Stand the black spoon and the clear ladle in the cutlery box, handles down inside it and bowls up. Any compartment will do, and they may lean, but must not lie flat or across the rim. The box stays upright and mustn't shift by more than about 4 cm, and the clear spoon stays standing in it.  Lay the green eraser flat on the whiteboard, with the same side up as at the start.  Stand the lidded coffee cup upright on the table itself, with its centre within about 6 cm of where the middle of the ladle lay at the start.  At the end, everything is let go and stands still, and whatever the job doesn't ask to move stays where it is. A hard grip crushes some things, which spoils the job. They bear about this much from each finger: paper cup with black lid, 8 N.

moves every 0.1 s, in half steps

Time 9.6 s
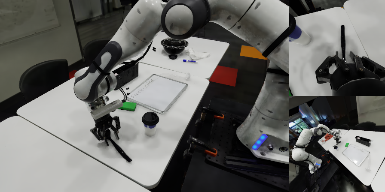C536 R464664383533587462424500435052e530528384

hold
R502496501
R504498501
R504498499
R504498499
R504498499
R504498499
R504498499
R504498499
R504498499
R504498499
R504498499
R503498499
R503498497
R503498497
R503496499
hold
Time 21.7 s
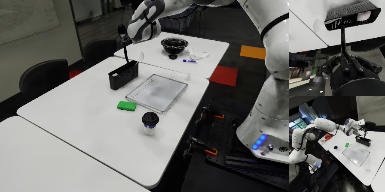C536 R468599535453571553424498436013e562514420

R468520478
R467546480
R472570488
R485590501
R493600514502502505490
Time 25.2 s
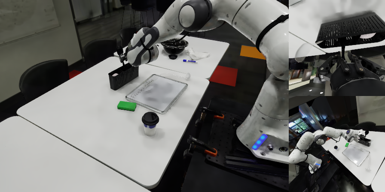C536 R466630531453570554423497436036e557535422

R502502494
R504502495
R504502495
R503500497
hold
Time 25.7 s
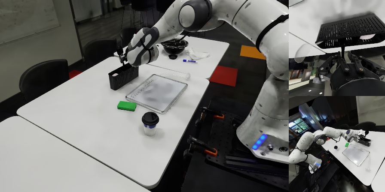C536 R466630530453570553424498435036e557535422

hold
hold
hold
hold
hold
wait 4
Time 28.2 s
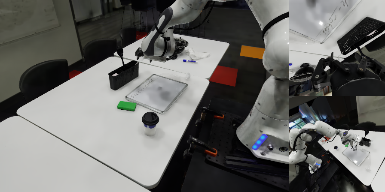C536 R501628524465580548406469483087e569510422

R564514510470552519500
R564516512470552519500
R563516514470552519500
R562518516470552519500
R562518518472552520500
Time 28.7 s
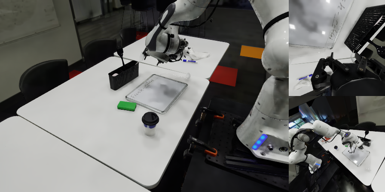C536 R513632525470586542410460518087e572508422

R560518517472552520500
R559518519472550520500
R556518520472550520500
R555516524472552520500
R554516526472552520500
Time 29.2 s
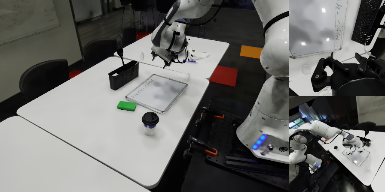C536 R526636526473590533424459551087e576508424

R551516529472552520500
R551516529471552521500
R551516531471552521500
R551518531474552520500
R550520533474552520500
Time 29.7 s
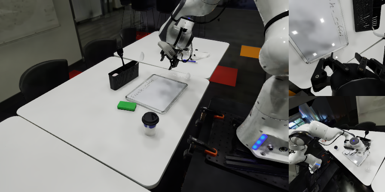C536 R539639526471593523447465577087e580508426

R548524532474552520500
R547526534472552520500
R547528536472552520500
R548532538474554518500
R548532538474554518500
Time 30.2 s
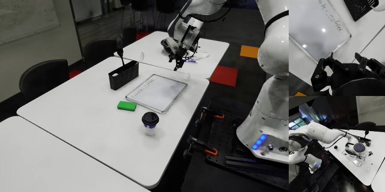C536 R550642527468594514476477594087e585509428

R548534537474552518500
R550534537474552520500
R552534538474552520500
R556534539477546517500
R552532540483538513500
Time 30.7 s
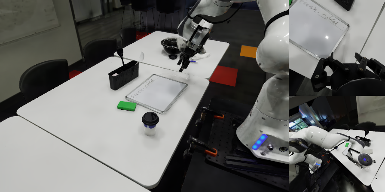C536 R563646527462592507505494600087e591513431

R543530539488532510500
R525526537491524507500
R518524534495518507500
R513522534498514506500
R513520534501510504500
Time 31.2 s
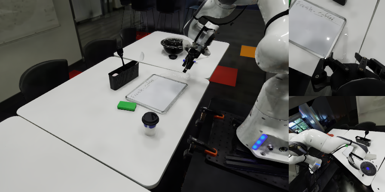C536 R570648528460591506514500599087e595515432

R514518533501510504500
R514518533501508503500
R512518532501508503500
R512518532501508503500
R510518531501508503500
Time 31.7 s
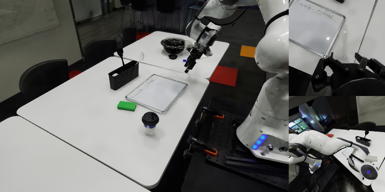C536 R573649528459591506516501599087e596516433

R506518532501506503500
R502516530501506503500
R497514531503506503500
R497514531503506503500
R495514530503506503500
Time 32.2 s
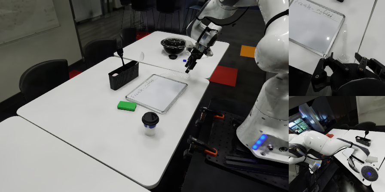C536 R574649529459591506516501599087e597516433

R495514530503506503500
R498512529
R498506525
R497500520
R498494512
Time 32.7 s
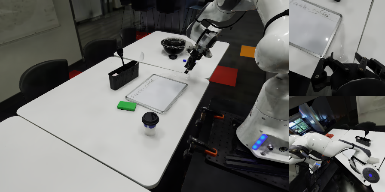C536 R574652532458590508519500598087e597520434

R498494506
R498496499
R499498496
R500500494
R500500494
R500500494
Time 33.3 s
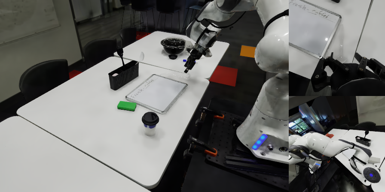C536 R574651533458590508519500598087e596520434

R500500494
R502500494
R502500494
R502498494
R501498496
R499496496
R501496498
R501496498
R500496500
R482508502500500500464
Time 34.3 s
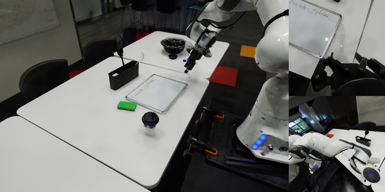C536 R574652532458591508519500598087e596520434

R464520504500502500464
R454534505500502500467
R452544508501502498476
R467544514503502499485
R477546522504502499495
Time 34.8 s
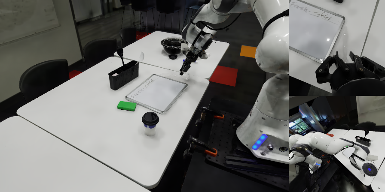C536 R567655530458591505519503598051e593522435

R486544527506502500500
R489542530506502500500
R491534531506502500500
R491532531506502500500
R491530531506502500500
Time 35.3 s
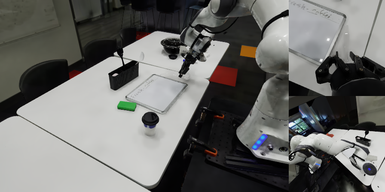C536 R565659530458591505518503598052e592526435

R490532528506504500500
R491528526506504500500
R492530527506502500500
R492530527506502500500
R495526526506502500500
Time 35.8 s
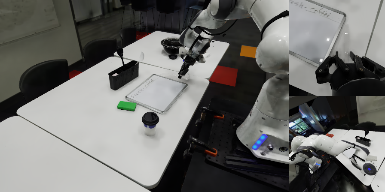C536 R565662530459591505519503598052e592528436

R495522526506502500500
R495518526506502500500
R495516526506502500500
R495516526506502500500
R496516524506502500500
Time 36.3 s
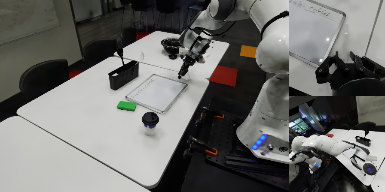C536 R565662531459591506519502598052e592529436

R497516520
R499512515
R501506509
R502500505
R501496503
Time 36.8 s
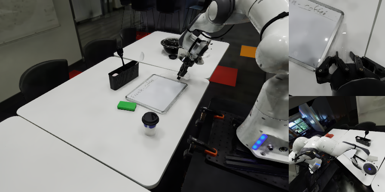C536 R564665534459591508520500598052e592533437

R503494499
R501496496
R500498494
R500498494
R500498494
R500498494
R500498494
R500498494
R500498494
R502498494
R502498494
R502498494
R501498496
R501496496
R501496496
R501496498
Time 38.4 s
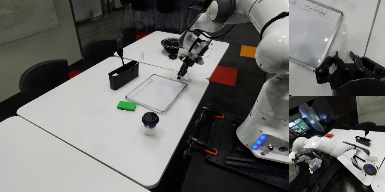C536 R564665534458591508520500598052e592532437

hold
hold
hold
hold
hold
R500500500500500500460
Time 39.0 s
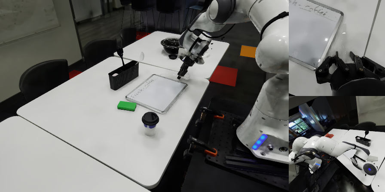C536 R564664534459591508520500598051e592532437

R500500500500500500460
R500500500500500500460
R500500500500500500460
R500500500500500500468
R500500500500500500478
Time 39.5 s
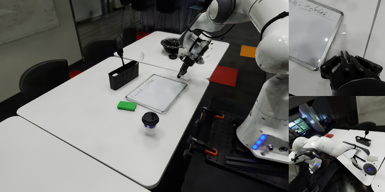C536 R564664534459591508520500598014e592532436

R500500500500500500486
R500500500500500500486
R500500500500500500486
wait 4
R500484500
R498466499
R498442499
R499422497
R494410494503492497490
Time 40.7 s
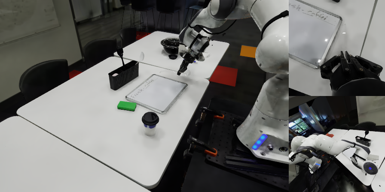C536 R564657535458590509519499598014e592527435

R489406490506486494490
R469416485514476490490
R454426481520468486490
R445442480525462484490
R446454485528460480490
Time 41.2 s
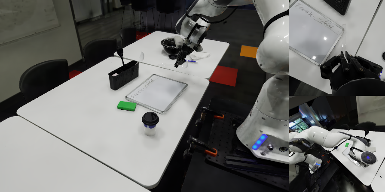C536 R556642533461591511501488599014e589514431

R449460488531460479490
R452464491533460480490
R453462494535460481490
R451462495534458482490
R448460496534458482490
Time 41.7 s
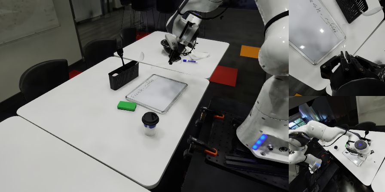C536 R545635531467593519472472592014e583508426

R448460496534458482490
R446458497534458482490
R444460497534458482490
R443460499534458482490
R443460499534458482490
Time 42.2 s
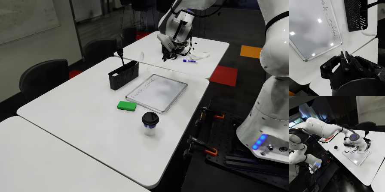C536 R534628530470591528445460573014e579503422

R442460501535458485490
R442458501535458485490
R442458501535458485490
R442458501534458482490
R442458501534458482490
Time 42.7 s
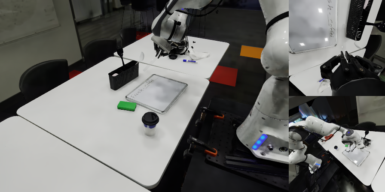C536 R523622529470588537424455546014e576501420

R440460502535458485490
R438460501535456485490
R438462501535456485490
R438462501535458485490
R437462503535458485490
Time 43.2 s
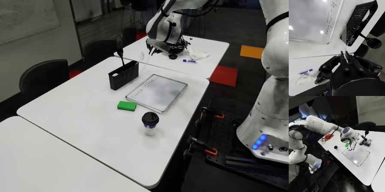C536 R511616527467583545410458513014e574500418

R435462502535458485490
R434462502535458485490
R433464503535458485490
R431466503534458487490
R430468505534458487490
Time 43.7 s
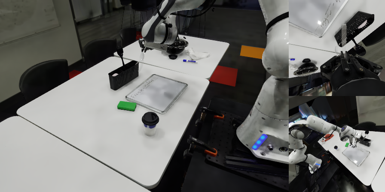C536 R499610525462578550407468480014e572500417

R430470507534458487490
R429474508536458488490
R426476512536458488490
R421478512536458489490
R418480515536458489490
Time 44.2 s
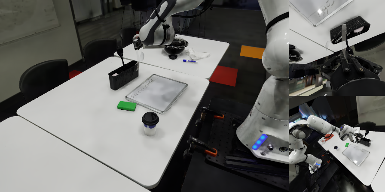C536 R488605522456573552415484450014e571500417

R414480520538456490490
R415482525538456490490
R408482524537458492490
R404482525534460493490
R426486529526474499490
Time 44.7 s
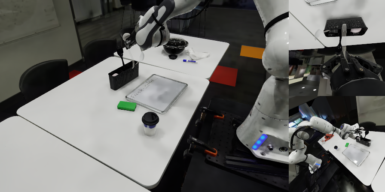C536 R474602520448569551432503427014e569504418

R428488529521482501490
R432492529518486502490
R429492526516488502490
R439494523514492503490
R447496523509496503490
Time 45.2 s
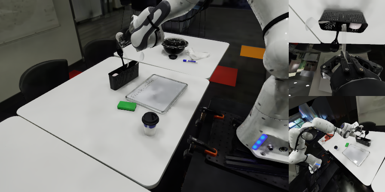C536 R465601520445566551439509421014e566508419

R454498526508498503490
R460498528508500503490
R463498527506500502490
R465500526
R466500524
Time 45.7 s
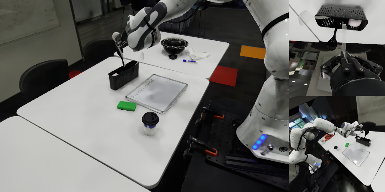C536 R460600519444565551440510420014e563511418

R466500524
R470500523
R474500525
R480500525502504505490
R485502524502504505490
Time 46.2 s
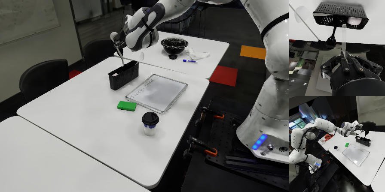C536 R457600519444565551441511420014e562512418

R487502525502504505490
R486500522502504505490
R486498522502504505490
R487494519
R491490514
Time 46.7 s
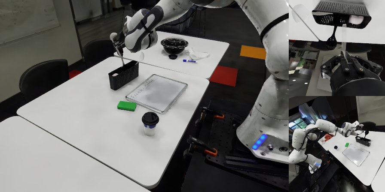C536 R456601522443564552440511421014e561515419

R495490509
R499492504
R502496501
R503500497
R503502497
R503502497
R504502495
R504500495
R504500495
R504500495
R504500495
